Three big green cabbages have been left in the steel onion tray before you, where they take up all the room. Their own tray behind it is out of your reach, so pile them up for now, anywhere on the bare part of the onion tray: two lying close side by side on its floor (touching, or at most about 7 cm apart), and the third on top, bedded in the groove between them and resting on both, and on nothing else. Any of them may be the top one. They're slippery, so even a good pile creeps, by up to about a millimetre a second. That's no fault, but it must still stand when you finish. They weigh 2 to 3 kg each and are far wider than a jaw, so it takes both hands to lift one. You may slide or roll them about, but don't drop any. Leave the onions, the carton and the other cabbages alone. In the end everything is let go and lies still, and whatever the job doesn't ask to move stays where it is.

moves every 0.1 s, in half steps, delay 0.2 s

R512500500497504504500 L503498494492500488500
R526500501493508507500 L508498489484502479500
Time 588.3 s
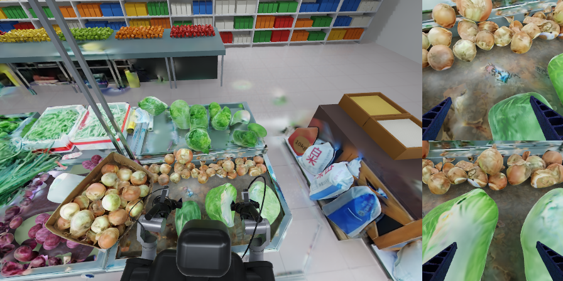C545 R550765381490560580599502511104e557759277 L443765385517557580598497482103e427760279

R546500502487514514500e552486528 L504494491482500476500e456488530
R556498504485518517500e567480533 L504494491482498476500e447484525
R566500504485522516500 L502498488480496476500
R562500505487522518500 L506498489479494472500
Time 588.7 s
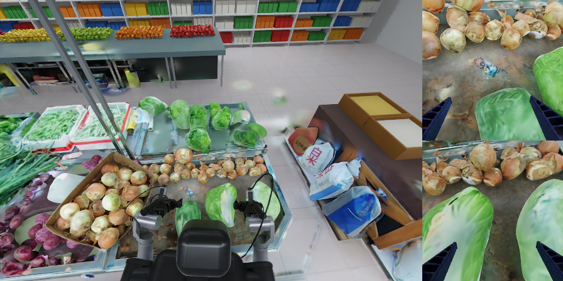C545 R556766381490565576599510504104e562758280 L445764383527563573596480483103e423759283

R558500505486524520500e549478521 L506498491479490472500e472488519
R554500504488524520500e558474517 L506498491478488474500e463486515
R553502502488522518500 L504500491478488478500
R550504503487524518500 L506500491476486477500
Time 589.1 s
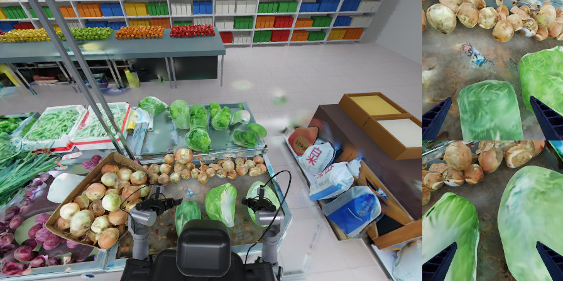C545 R568766382493571570596523486104e571754286 L447764380536567565590458493103e418757288

R546502504488526518500 L505500493476484477500e479488516
R544502504490526519500e539478511 L505502493476484477500e468486510
R544502502488526518500e548474505 L503506492477482481500
R547508499487524516500 L506504491475480483500
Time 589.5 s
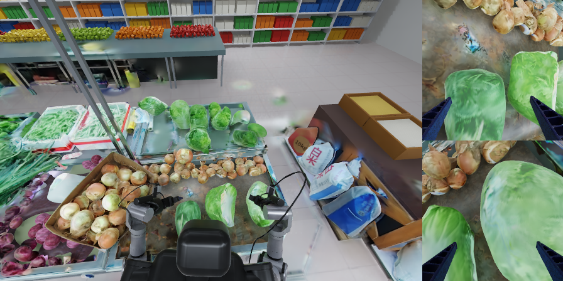C545 R578767382495576565588534467104e576751291 L448764378542571556581443512103e415754292

R540506501490524519500 L505502493475478483500e483488515
R540504503490526519500 L505502495475478483500e472484511
R540504503491528517500e538474505 L503506492476478485500
R542504504491528517500e543470500 L505504493476478485500
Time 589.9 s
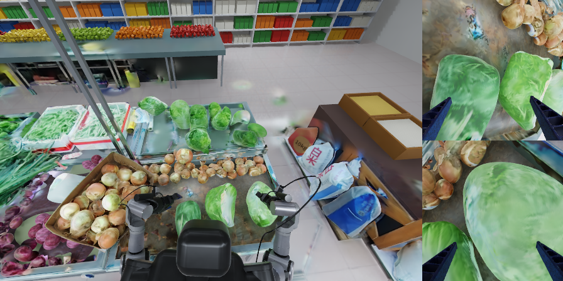C545 R587768382496580559576541449104e582746293 L449765376543575549569437536103e412752295

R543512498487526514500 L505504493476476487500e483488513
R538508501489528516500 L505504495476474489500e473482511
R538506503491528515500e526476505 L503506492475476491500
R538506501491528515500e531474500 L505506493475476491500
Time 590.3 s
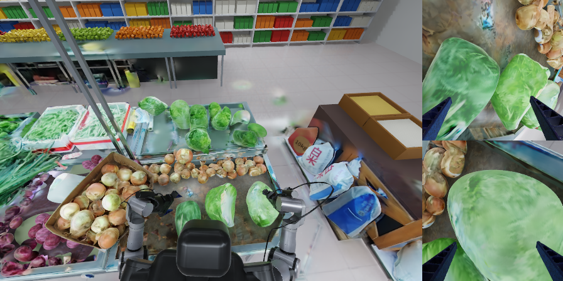C545 R596769383498584554559544433104e588741294 L450766374543579543553439559103e410750297

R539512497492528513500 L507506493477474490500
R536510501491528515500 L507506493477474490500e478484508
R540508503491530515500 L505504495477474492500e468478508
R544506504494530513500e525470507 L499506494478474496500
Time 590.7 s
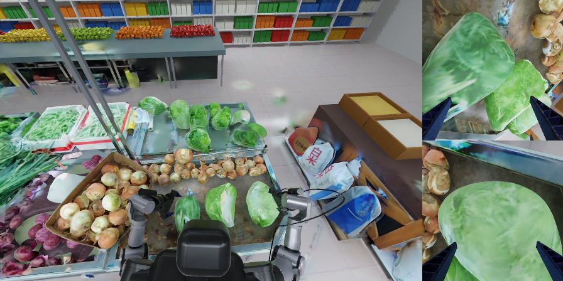C545 R604771383500587549540545420104e592737296 L451767373542583536536448578103e410749300

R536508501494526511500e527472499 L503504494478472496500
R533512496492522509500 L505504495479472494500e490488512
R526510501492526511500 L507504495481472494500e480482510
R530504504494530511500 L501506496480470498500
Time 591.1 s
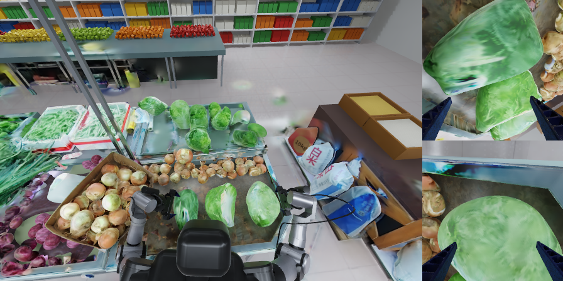C545 R612773383501590544519543412104e595733298 L451768371538587531515461591103e407747302

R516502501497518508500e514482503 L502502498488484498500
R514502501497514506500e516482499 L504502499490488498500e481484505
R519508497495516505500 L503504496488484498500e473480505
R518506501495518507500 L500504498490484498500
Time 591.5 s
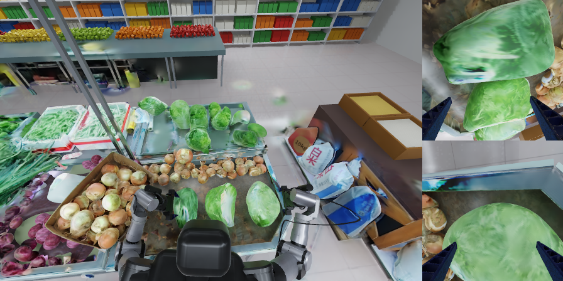C545 R616773383502591541502541409104e596730300 L452769371536590526498473596103e405744304

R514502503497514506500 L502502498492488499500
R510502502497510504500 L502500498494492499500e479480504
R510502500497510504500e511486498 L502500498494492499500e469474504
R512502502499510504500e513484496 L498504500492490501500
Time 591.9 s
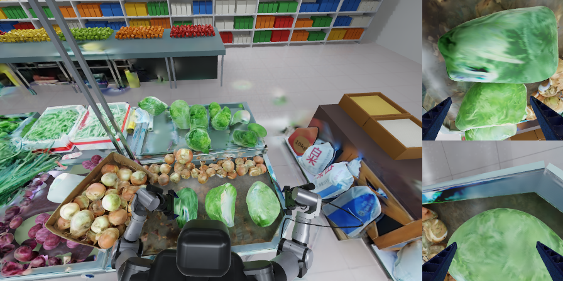C545 R620775383503593537491538408104e597727301 L452770370535591524487480597103e402742305

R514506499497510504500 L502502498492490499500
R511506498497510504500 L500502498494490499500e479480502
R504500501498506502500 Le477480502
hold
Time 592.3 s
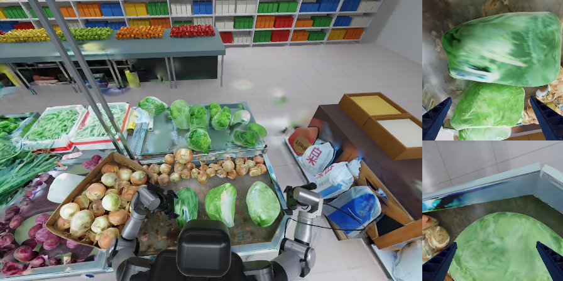C545 R622775383503593536484536408104e599725301 L452770370534592522479485597103e399739306

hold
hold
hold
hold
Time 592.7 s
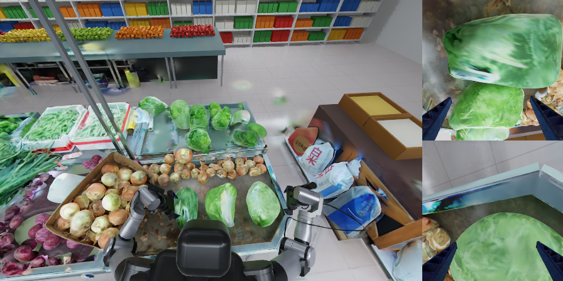C545 R622775383503593536483535408104e599725302 L452770370533592521478486597103e397737306

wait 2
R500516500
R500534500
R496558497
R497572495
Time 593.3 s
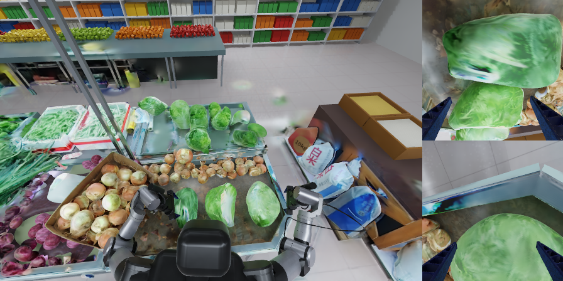C545 R622777384503593536482536408104e598725302 L452770370533592521478486596103e397737306

R497562495
R499560496
R498566500
R497548495
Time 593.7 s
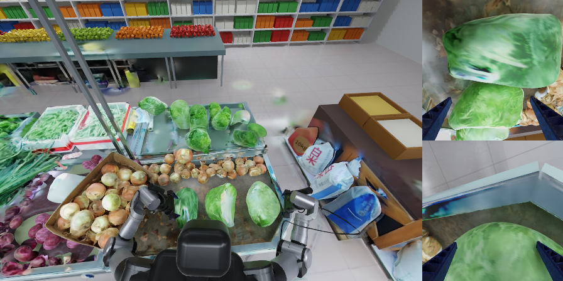C545 R622789384503593536481536408104e596729301 L452770370533592521478486596103e397737306

R499534496
R500536500
R492536499
R487526502
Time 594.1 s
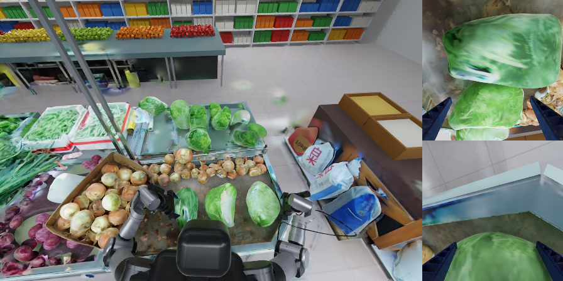C545 R622798384503593535481535408104e594731301 L452770370533592521478486596103e397737306

R481514503
R477506504
R477500506
R475500505
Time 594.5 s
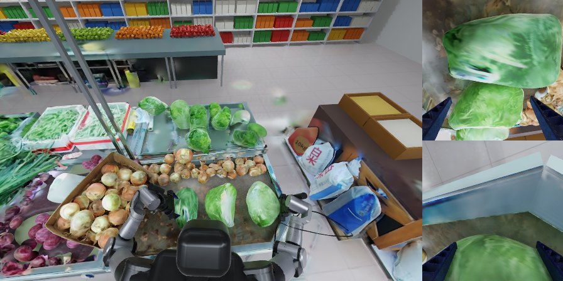C545 R619803384503594535482535408104e592733301 L452770370533592521478486596103e397737306

R471502505
R464502508
R457502512
R448502515503498505500
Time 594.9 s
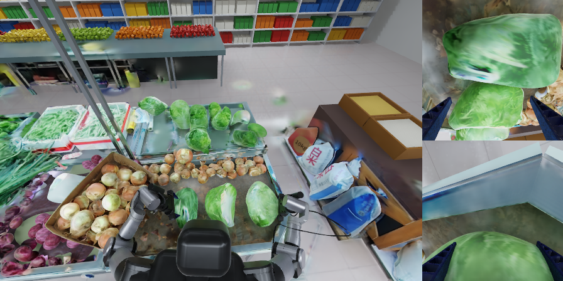C545 R617802384505594534482535408104e591735300 L452770370533592521478486596103e397737306

R440504517503496505500
R438506515501496506500
R437508511501496506500
R435508510501496506500
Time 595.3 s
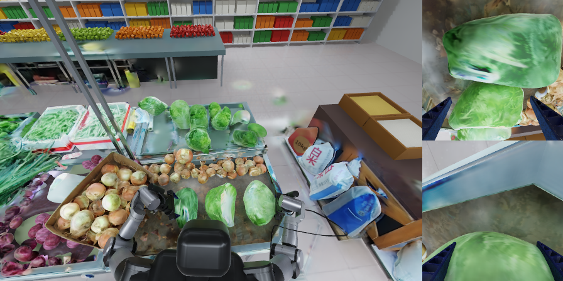C545 R612802386506593536482536409104e590737300 L452770370533592521478486596103e397737306

R433508510499496506500
R433510508499496506500
R433510508499494506500
R431512508499494506500
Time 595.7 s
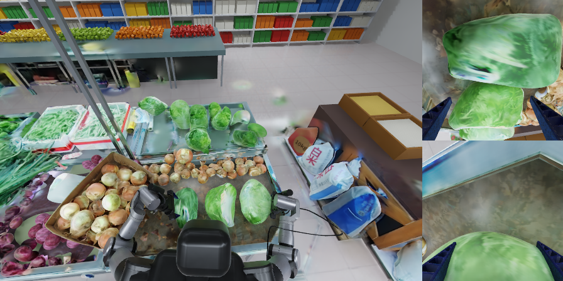C545 R606801388507593536481537409104e587739300 L452770370533592521478486596103e397737306

R442512504499496506500
R451512501499496508500
R476508496499494506500
R493506495499494506500
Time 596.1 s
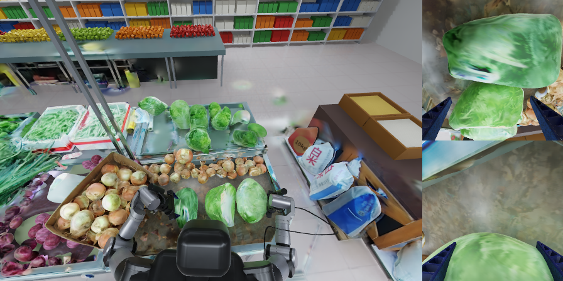C545 R600801389507593536481537409104e585740300 L452770370533592521478486596103e397737306

R501504494499494506500
R505502493
R509502494
R511500494
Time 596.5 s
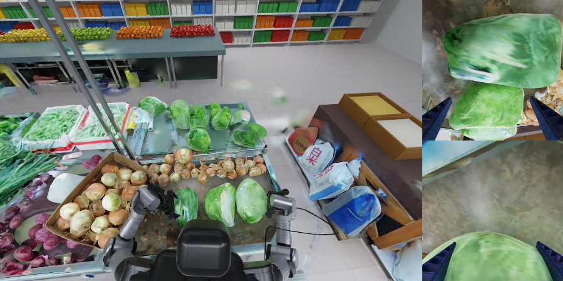C545 R600802389504593536482536409104e586740300 L452770370533592521478486596103e397737306

R513500496
R513500496
R511500496
R511498498
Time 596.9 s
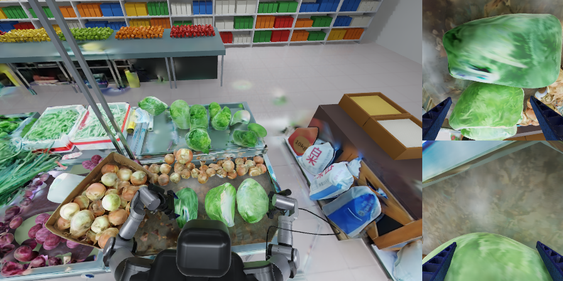C545 R602802388503593536482536408104e587739300 L452770370533592521478486596103e397737306

R504500499
hold
hold
hold
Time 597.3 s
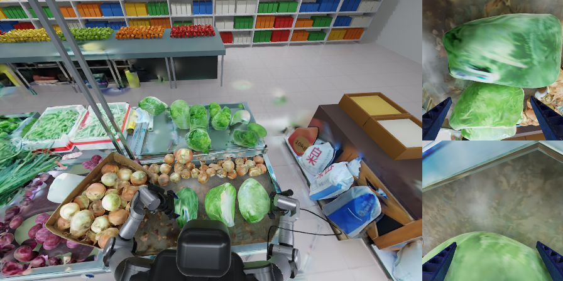C545 R604802387503594535482535408104e588738300 L452770370533592521478486596103e397737306

hold
hold
hold
R502482500500494498500
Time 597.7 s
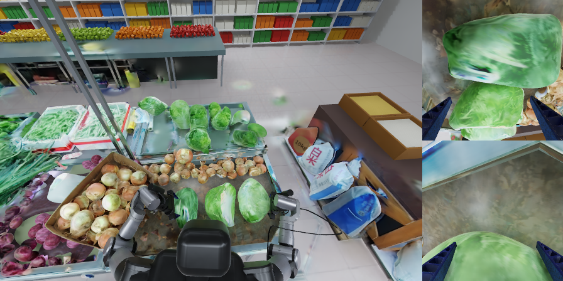C545 R604802387503593536482536408104e588738300 L452770370533592521478486596103e397737306

R502466498501488496500
R502434500501476492500
R500414500502468490500
R491408504502466488500
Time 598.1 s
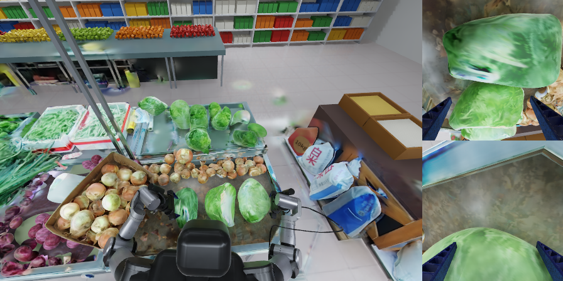C545 R604797387502593536490536407104e590737300 L452770370533592521478486596103e397737306

R482416501502464490500
R467424502502462490500
R459430501502464488500
R451448503504464489460
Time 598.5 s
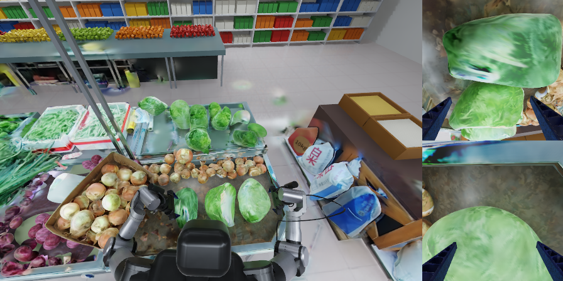C545 R602779387499593537516537408104e594731302 L452770370533592521478486596103e397737306

R453462503504464489460e518476501
R451478501502464488460e520474500
R453486501503464486460
R443494502502464488460
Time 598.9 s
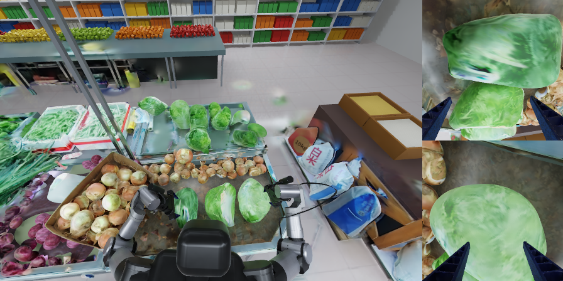C545 R592769387496592539542537417064e597726303 L452770370533592521478486596103e397737306

R440496503504462489460
R438498505504462489475e505484507
R438498505504464489493e506478509
R440498503505462487500
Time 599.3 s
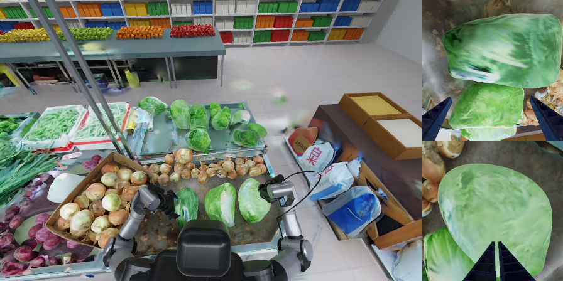C545 R581767388493592540565534432004e597725304 L452770370533592521478486596103e397737306

R439500501505462487500
R438500503504464489500
R438500505504464489500
R438500505506462487500e495484517
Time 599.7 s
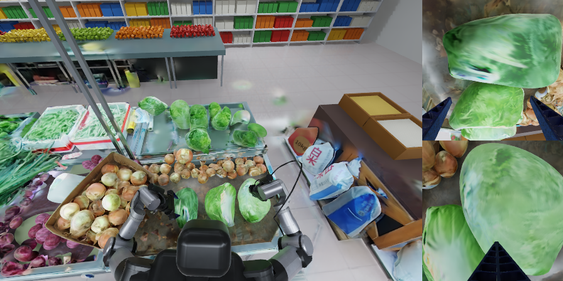C545 R569766389491591541584529454000e597722307 L452770370533592521478486596103e397737306

R438500503506462487500e497482518
R441500501505464487500
R438500503506464487500
R438502503506464487500
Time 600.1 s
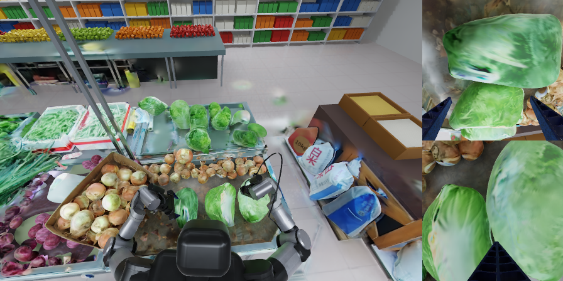C545 R556766390488590541595523479000e595720311 L452770370533592521478486596103e397737306

R438502503506464487500
R438502505508464487500
R438502503508464487500
R438504503506464487500e480490523
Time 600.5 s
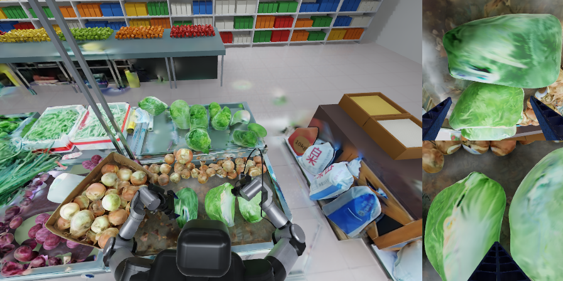C545 R544766391485589542599514505000e590720316 L452770370533592521478486596103e397737306

R438502503508464487500e479490525
R440504503508464487500
R438506503508464487500
R438506503509464485500
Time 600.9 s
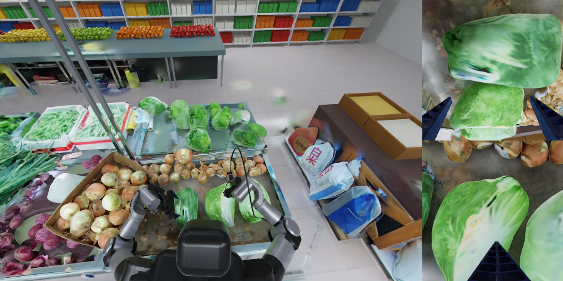C545 R532766392482588544595504532000e586719320 L452770370533592521478486596103e397737306

R440508503509466485500
R440508503508466487500
R440510503508466487500
R438512503511466486500
